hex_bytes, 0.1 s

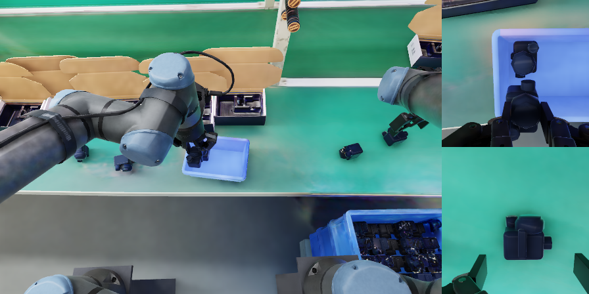R 522 704 398, 1 100 -1, 96 0 27, 86. L -108 641 318, -1 100 0, 99 0 -15, 31. Camera 772, -5 89 45, 100 6 0

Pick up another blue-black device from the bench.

8037F88358008008002A07FF801838800800800FFF
